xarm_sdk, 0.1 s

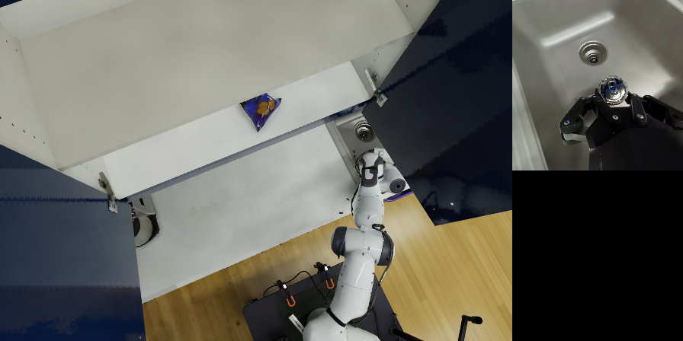R 566 -605 -56, 50 -29 -82, -49 -87 1, 58. Camera 340 166 1683, 23 -10 -97, -40 -92 0
arm.set_servo_cartesian([566.5, -604.6, -56.1, 179.5, -35.1, -29.3])
arm.set_gripper_position(560)

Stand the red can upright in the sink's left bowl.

arm.set_servo_cartesian([566.6, -604.5, -56.0, 179.6, -35.1, -29.2])
arm.set_gripper_position(177)
